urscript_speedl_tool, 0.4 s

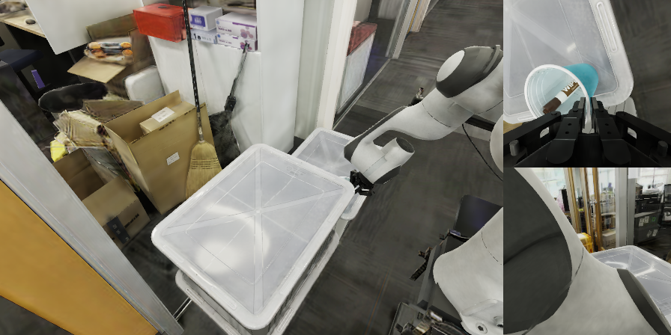R 394 891 751, -26 94 22, 49 32 -81, 7. Camera 722, -4 70 72, 100 5 0

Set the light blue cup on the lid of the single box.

speedl(in_tool([0.001, -0.001, 0.002, 0.00, 0.00, 0.00]), a=5)
rq_move(189)
